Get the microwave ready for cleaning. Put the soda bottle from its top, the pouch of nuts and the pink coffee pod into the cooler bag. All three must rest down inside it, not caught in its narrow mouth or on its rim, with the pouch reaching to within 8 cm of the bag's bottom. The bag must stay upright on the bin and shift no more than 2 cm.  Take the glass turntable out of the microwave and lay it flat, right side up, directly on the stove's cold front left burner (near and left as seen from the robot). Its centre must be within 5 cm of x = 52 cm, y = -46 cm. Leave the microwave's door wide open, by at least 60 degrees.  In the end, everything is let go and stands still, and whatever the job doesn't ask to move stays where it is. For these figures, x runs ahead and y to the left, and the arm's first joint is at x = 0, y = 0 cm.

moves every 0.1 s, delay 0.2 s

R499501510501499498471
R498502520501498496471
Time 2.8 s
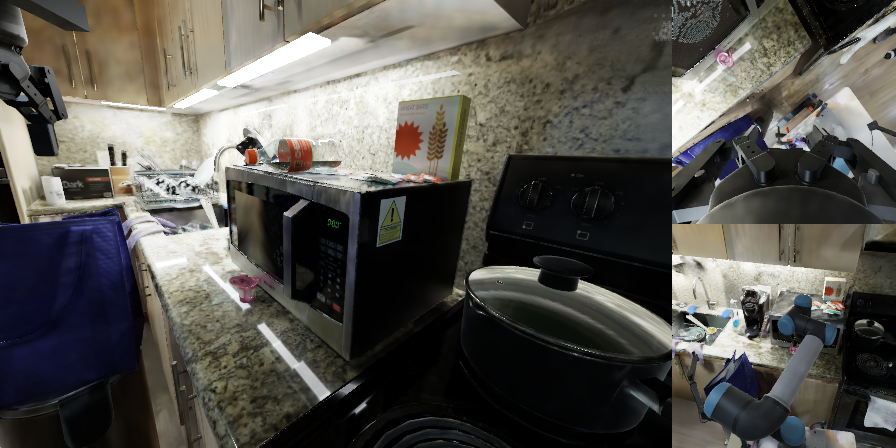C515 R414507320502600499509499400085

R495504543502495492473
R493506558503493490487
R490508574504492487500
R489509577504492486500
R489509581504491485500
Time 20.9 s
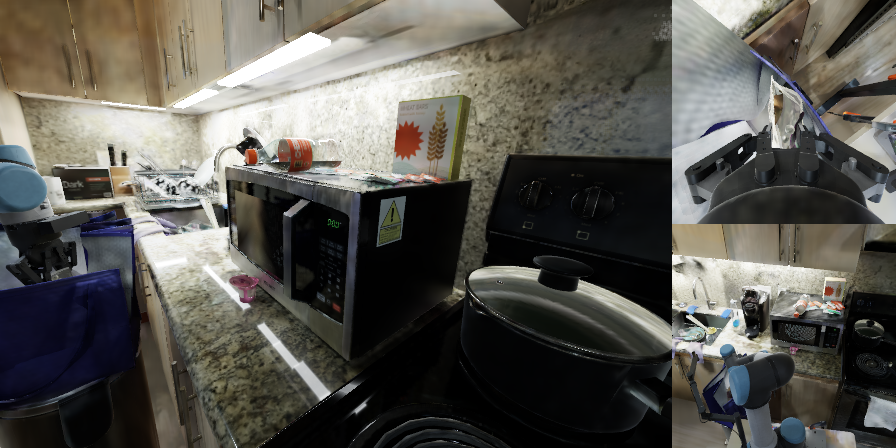C515 R349584382512599502511501401035

R499521497
R498520497499500498490
R499513497
R499508498
R500503498
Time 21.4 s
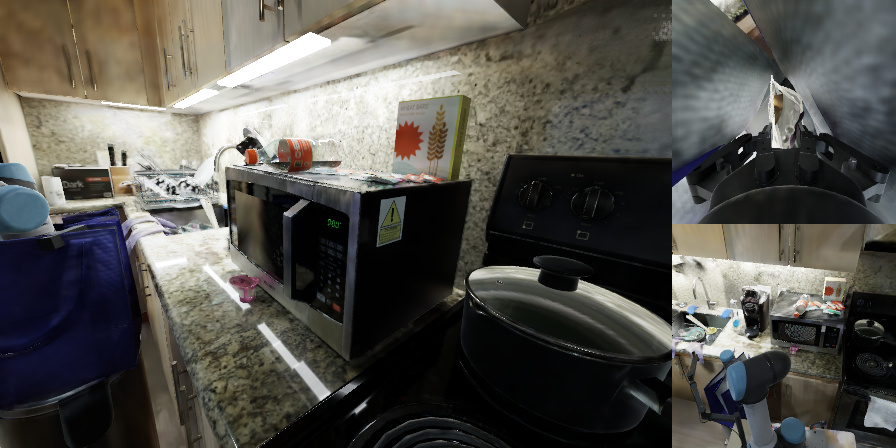C515 R349592381515599502511500401034

R500503498
R500503498
R500503498
R500502499
hold
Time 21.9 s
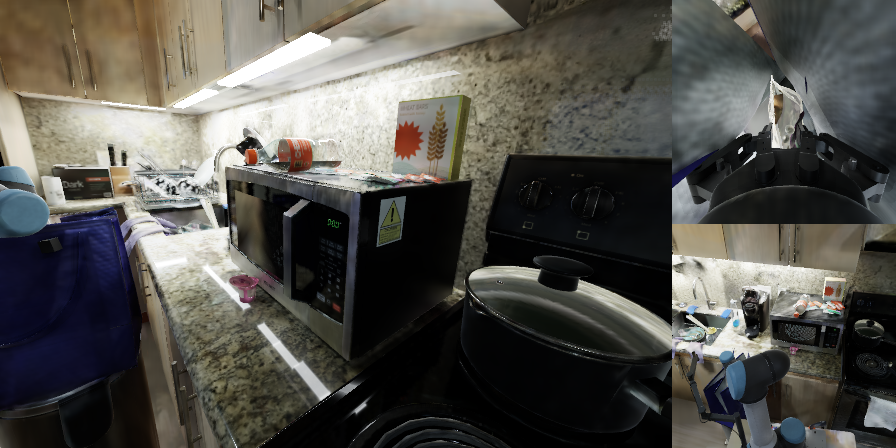C515 R349593381515599502511500401034

hold
hold
hold
R500500500500500500518
R500500500500500500518
R500500500500500500518
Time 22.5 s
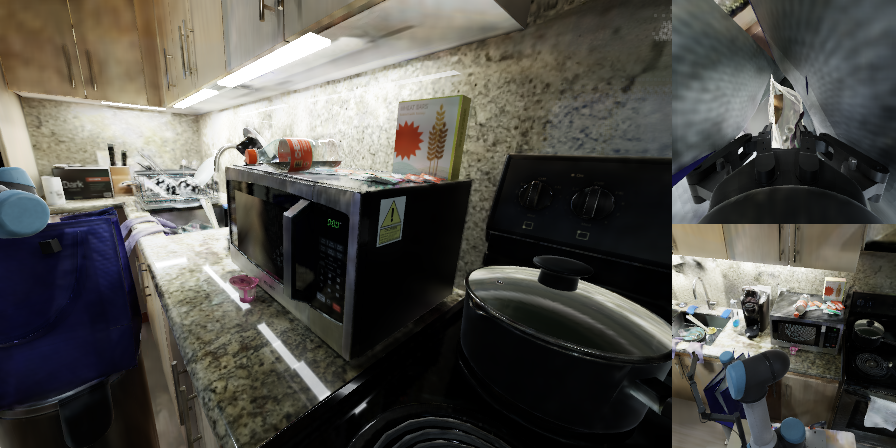C515 R349594381515599501511500401034

R500500500500500500512
hold
hold
hold
hold
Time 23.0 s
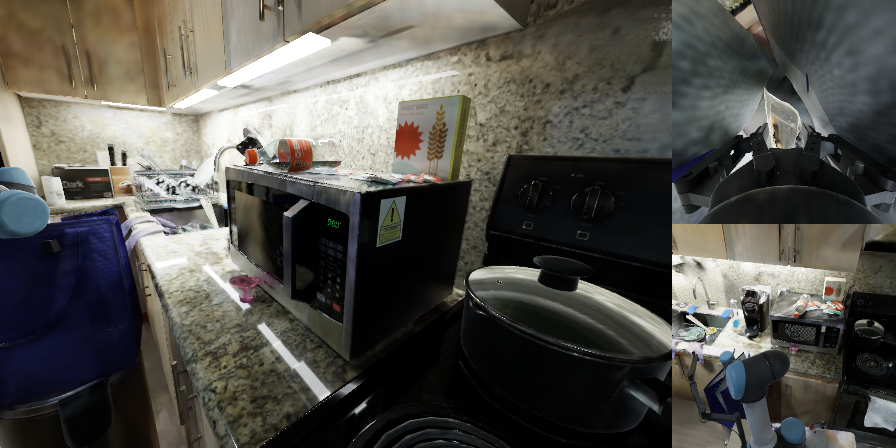C515 R349594381515599501511500401052

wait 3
R500490500
R500479501
R501459502500500501500
R501447503500500502500
R502437503501500503500
R501436503
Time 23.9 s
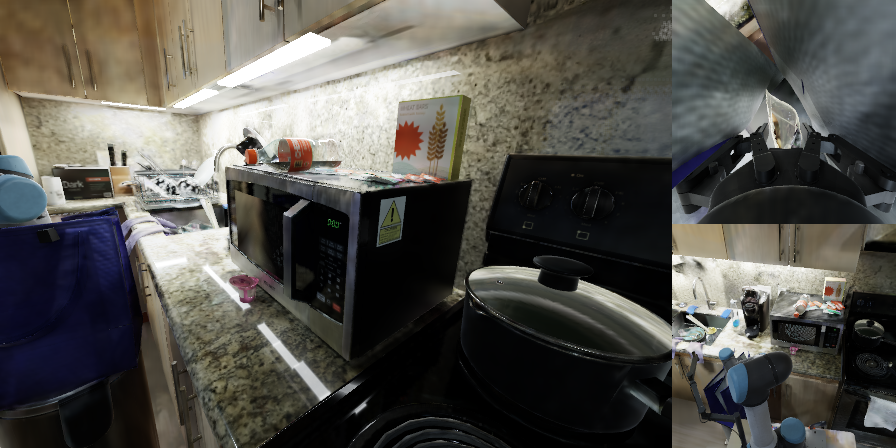C515 R349585381515599500511499401052

R502435503501500502500
R501435503500499502500
R503430503501498501500
R503425503501497499500
R507420501502495496500
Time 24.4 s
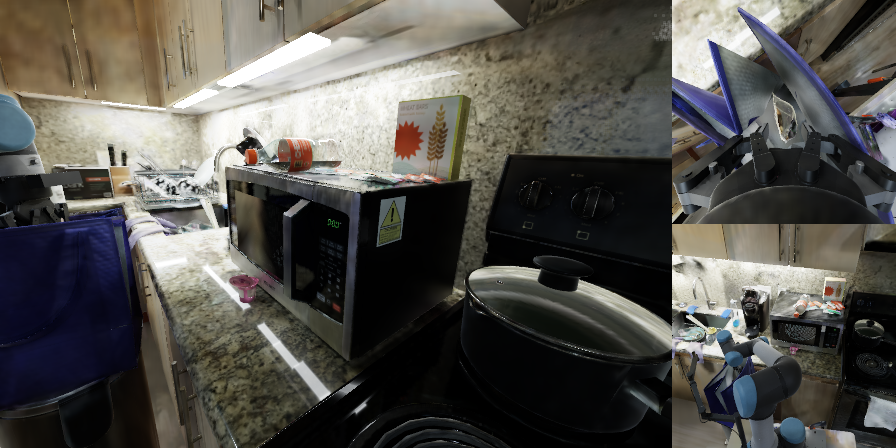C515 R349558382511599500512499401052

R509420499502493493500
R518425493505489484500
R525430488508486476500
R539444483511484469500
R548454482512485467500
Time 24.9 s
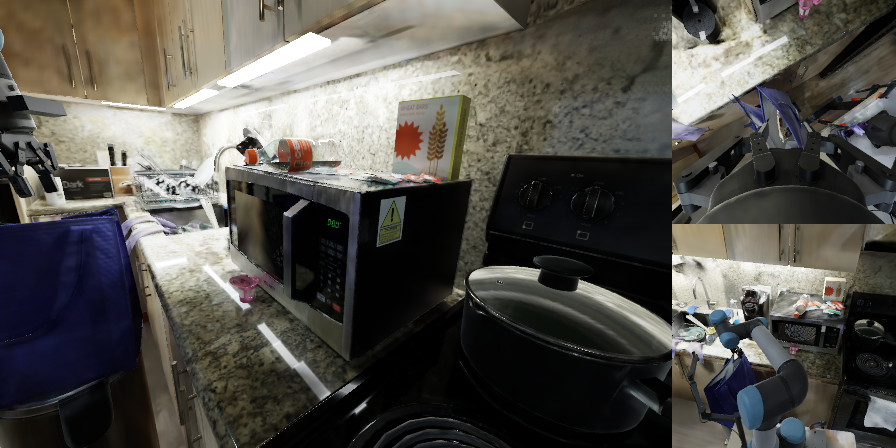C515 R354525381524597505522500403052

R563469482512488467500
R572475483513490469500
R576484484512492473500
R574487485512493476500
R571491487511495478500
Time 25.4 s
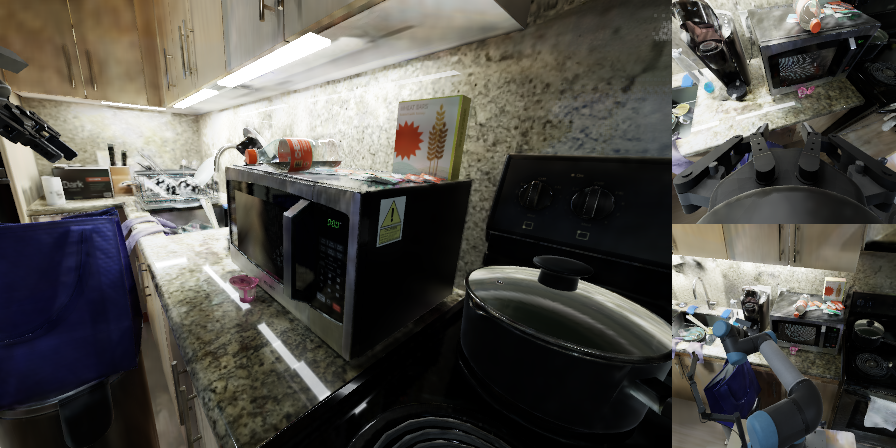C515 R380508374563572530542501409052

R570492488511496479500
R569493489511496480500
R570494491510496480500
R569496498510497480500
R568499504510498480500
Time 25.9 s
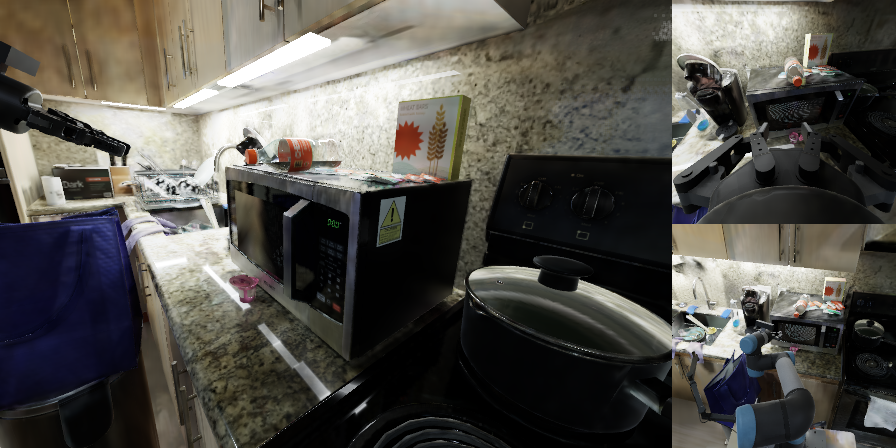C515 R412504369579540546550502413052

R563502513511498481500
R559504518510498482500
R544504520508499487500
R533503516506500490500
R515501509503500495500
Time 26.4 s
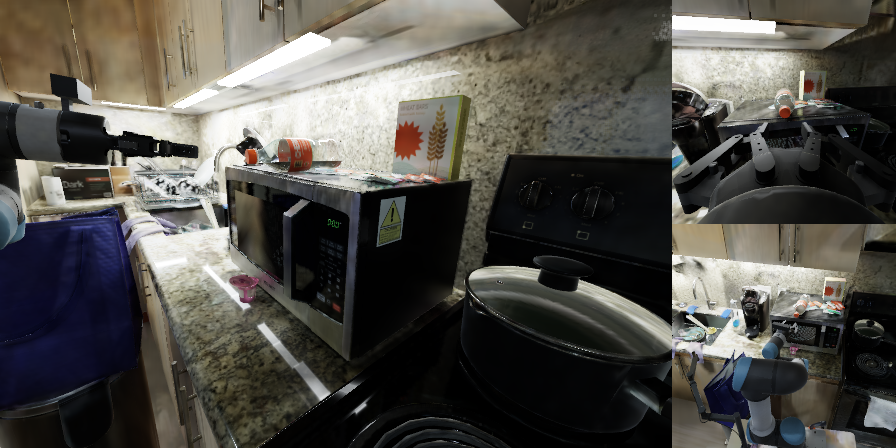C515 R440504373585507553553500415052

R507500504
hold
hold
R500498500
R500498500
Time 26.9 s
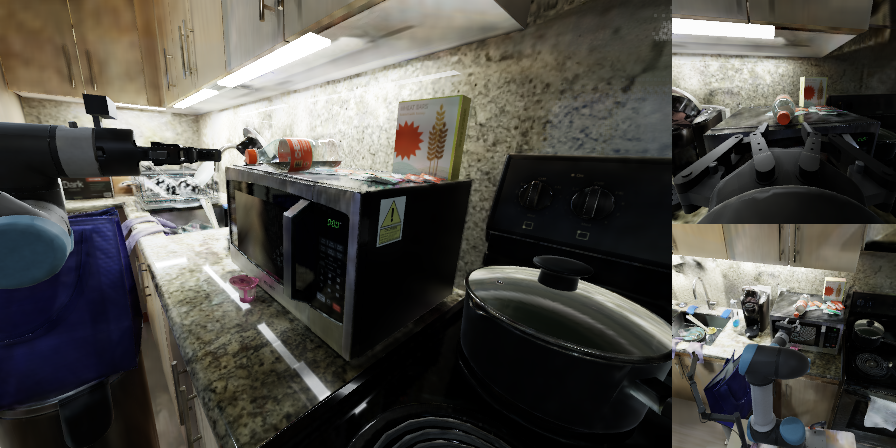C515 R446505376585500553553500415052

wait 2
R508499505
R516499510
R526500517
R530502520
R529502519
R525503516
R519502512
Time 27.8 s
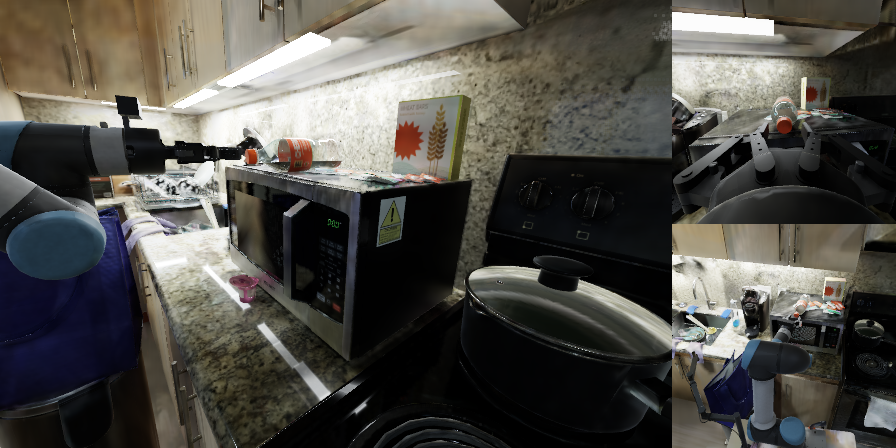C515 R455504382585499553553500415052

R517503511
R510502506
R505503503
R501503500
R501503500
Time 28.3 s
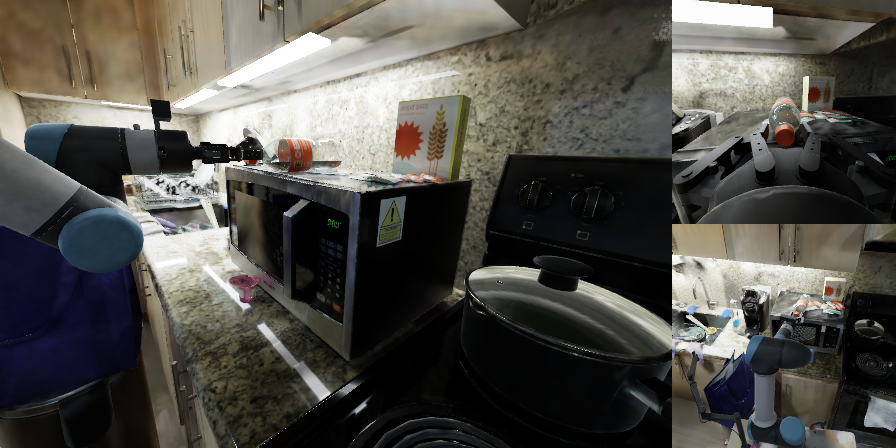C515 R462504386585499553553500415052

R500502500
R500502500
R500502500
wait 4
R500501500500500500460
R500500500500500500460
R500500500500500500460
R500500500500500500464
